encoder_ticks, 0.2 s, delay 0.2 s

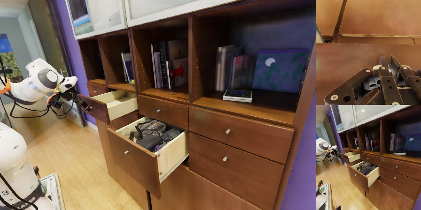R joints 19 -31 32 -159 -15 155 56, 331 319 -75, 52 6 -85, -14 99 -1, 13. Camera 166 -613 238, 55 76 -35, 79 -61 -8
2266,1696,2417,242,1877,3812,2683,13

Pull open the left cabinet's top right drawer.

2310,1652,2406,210,1905,3801,2678,0
